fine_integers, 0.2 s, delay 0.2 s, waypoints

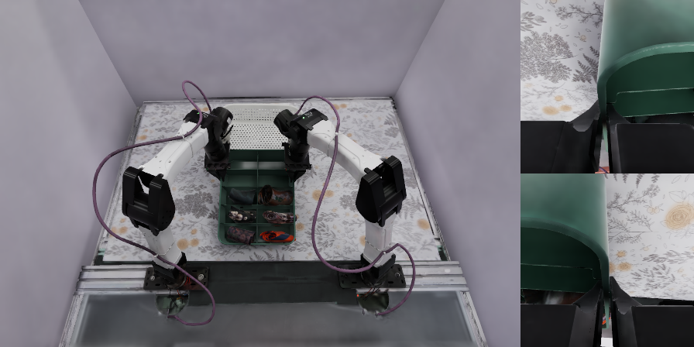R 285 -69 136, 10 7 -99, 0 -100 -7, 3. L 290 161 138, 9 -7 -99, -4 -100 7, 3. Camera -191 22 943, 52 1 -85, -1 -100 -2
28521,-6942,13648,-30626,4,-1563,284,29047,16093,13802,30654,-531,1430,258

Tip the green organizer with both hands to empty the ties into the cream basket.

30702,-7669,24842,-30254,-108,-7211,0,31373,16404,24667,30067,-752,7021,0
